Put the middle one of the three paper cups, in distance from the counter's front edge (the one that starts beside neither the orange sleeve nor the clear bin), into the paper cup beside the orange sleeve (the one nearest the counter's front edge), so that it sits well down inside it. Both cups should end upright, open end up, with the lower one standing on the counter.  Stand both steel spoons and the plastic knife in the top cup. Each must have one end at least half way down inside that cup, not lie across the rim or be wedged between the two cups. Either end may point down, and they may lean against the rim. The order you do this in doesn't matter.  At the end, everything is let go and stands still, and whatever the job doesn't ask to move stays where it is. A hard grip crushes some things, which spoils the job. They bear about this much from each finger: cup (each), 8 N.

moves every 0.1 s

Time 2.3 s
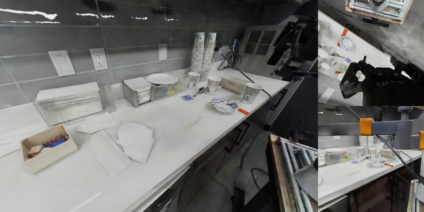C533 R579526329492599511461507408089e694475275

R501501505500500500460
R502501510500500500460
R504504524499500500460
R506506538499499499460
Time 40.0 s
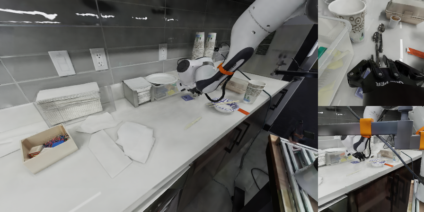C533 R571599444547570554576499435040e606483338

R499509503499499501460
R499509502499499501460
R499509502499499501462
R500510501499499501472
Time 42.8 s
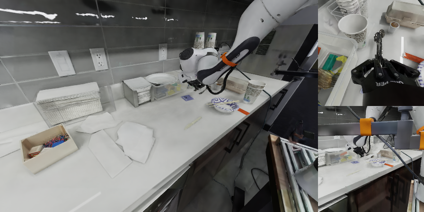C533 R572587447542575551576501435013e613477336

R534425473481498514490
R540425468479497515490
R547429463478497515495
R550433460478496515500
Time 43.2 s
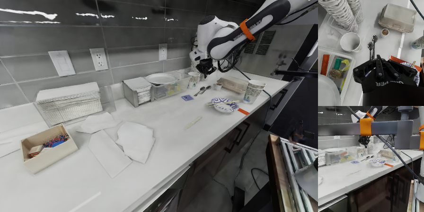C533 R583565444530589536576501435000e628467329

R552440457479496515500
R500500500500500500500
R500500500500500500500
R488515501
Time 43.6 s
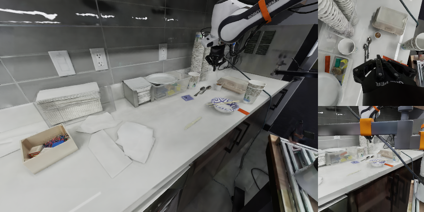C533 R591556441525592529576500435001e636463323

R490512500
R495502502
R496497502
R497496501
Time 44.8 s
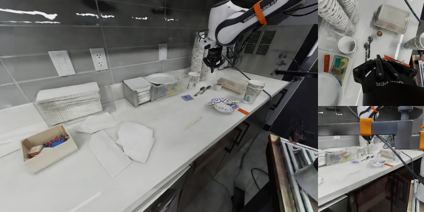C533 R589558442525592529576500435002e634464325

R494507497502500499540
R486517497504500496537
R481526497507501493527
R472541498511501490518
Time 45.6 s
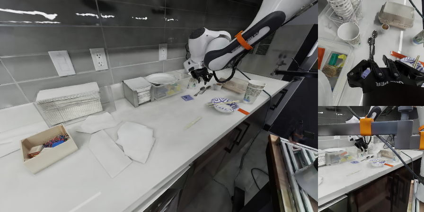C533 R574578438539580545576500435040e621470330

R465546507514501489500
R474530510511501492500
R483516511508502493500
R493505511506502495500
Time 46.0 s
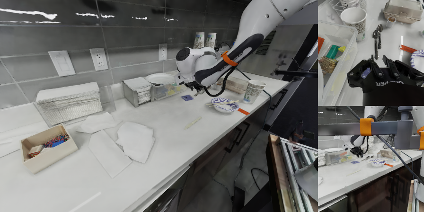C533 R565589437543574552576501435040e610477334

R499498510504502496500
R502496509503502496500
R503496507503502496500
R503497505502501496500
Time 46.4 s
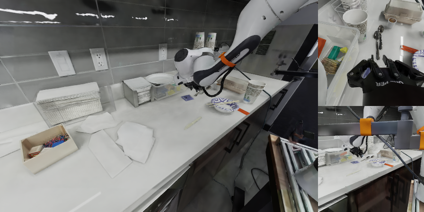C533 R565589439544573552576501435040e609478334

R503498505502501497500
R502499504502501497500
R501500502
hold
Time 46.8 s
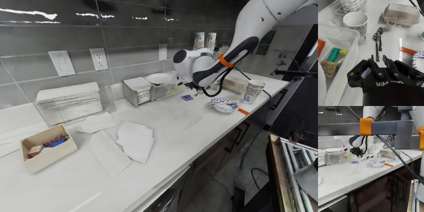C533 R565589440547570553575500434040e608479335

hold
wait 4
R503502502
R506505504499499501500
R512513509499498501500
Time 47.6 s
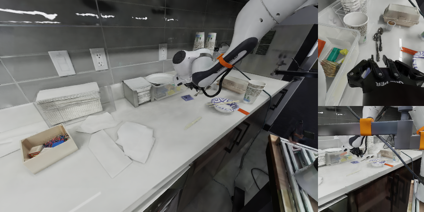C533 R566589440548570554575500434040e608479335

R516519513499497501500
R514519512499496501500
R513521510499496502500
R511520508499496503500
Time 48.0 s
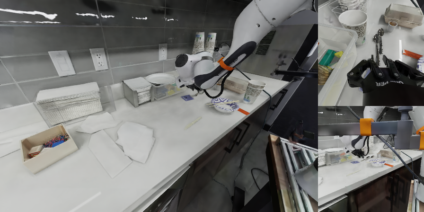C533 R570593444548569554576499435040e608481337

R509519507499497503500
R509517506499497503500
R506513504499497503500
R504512502499497503500
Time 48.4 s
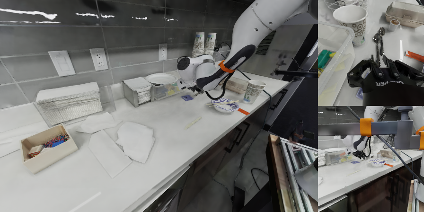C533 R572596446547569555577499436040e608482339

R503512500499498503500
R502513500499498503500
R502513500499498503500
R502513501499498503500
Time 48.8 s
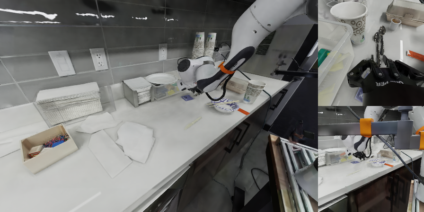C533 R572598446547569555577499436040e607483339

R502513501499498503500
R502510500499498503500
R502508500499498503500
R502508500499498503461
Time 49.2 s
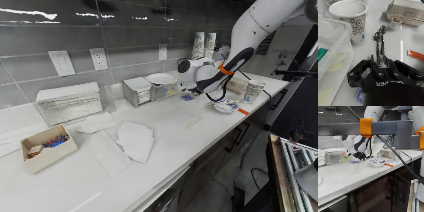C533 R572599446547569556577499437039e607483340

R502508500498498503461
R502509499498499503463
R503509498498499503473
R503509498498499503483
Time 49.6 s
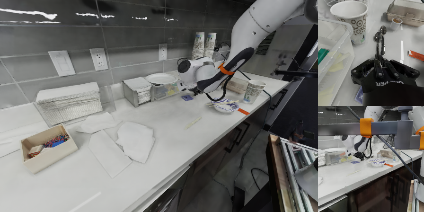C533 R572599447546569556578499437014e607483340

R502509498498499503487
R502509497498499503487
R502509497498499502487
R502509496498499502490
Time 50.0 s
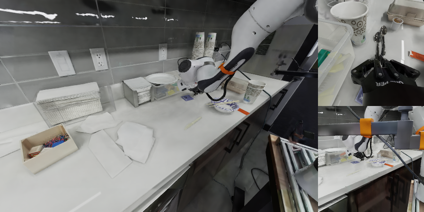C533 R572599447545569556578500437014e607483340

R502509495
R502509495
R502509495
R502509495
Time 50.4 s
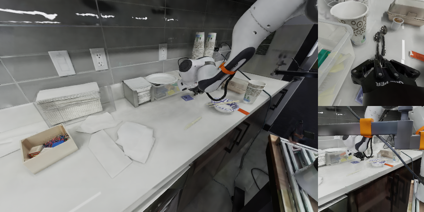C533 R572599447544570557578501438014e608482339

R502509495
R502509495
R502509495
R502509495
R502509495
R502509495
R502509495
R502506495
R502502495
R504491494497500501490
R505479493496500502490
R510459491492500505490
R513440489489499507490
R520422486486498510490
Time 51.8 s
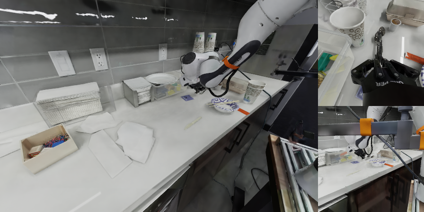C533 R575592447541575551577501437014e613478337

R527413482483497513490
R536412475481497514490
R541414471480496515490
R547421465480496515490
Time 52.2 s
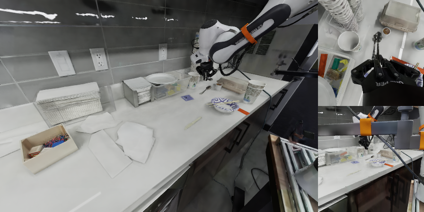C533 R584569444527589537578503437014e629467329

R551426460479496514490
R555434456478496514490
R557439455478495515490
R560446454478495516490
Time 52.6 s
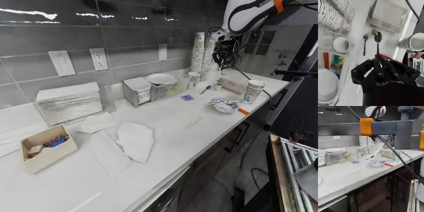C533 R602551436512597519577502437014e643460318

R562450454478494516490
R563457453478494517490
R563461453478494518490
R561466455479494518490
